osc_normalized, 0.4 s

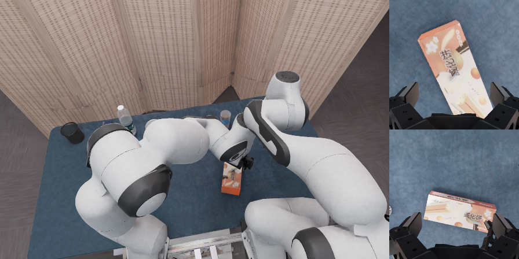R 326 -259 304, -2 -1 -100, -100 0 2, 85. L 276 -149 170, 1 0 -100, 58 81 0, 85. Camera -165 37 1127, 55 -2 -83, -5 -100 -2

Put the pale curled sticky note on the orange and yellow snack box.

[0.000, 0.000, 0.000, 0.000, 0.000, 0.000, -1.00, -0.004, 0.002, -0.002, 0.000, 0.000, 0.000, -1.00]
